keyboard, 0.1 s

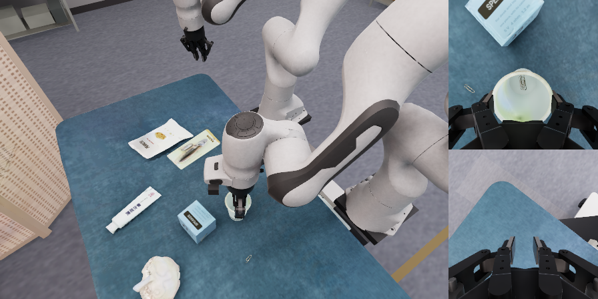R -98 582 933, 9 97 21, 93 -1 -37, 26. L 41 673 331, 1 100 1, 1 -1 100, 67. Camera 795, 0 79 61, 100 0 0

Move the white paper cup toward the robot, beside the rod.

L> d3 w15 q1 x1
